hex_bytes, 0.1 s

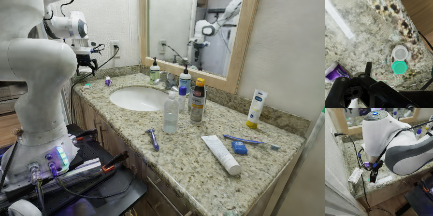R -458 300 1037, 0 100 0, -100 0 -7, 88. Camera 382, 1 44 90, 100 -3 0

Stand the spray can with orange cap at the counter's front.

8B06B07B27DE7F98F5000
